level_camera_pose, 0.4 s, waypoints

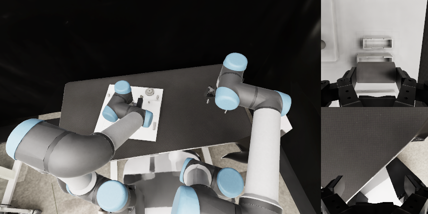R 251 779 469, 1 100 -1, 80 -1 -60, 85. L -196 1010 528, -1 100 -6, -12 -6 -99, 54. Camera 1085, -2 86 51, 100 2 0
R563695367501600499580499440085 L451753382499600494488494401054

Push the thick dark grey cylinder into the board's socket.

L451754382499600493488493401014
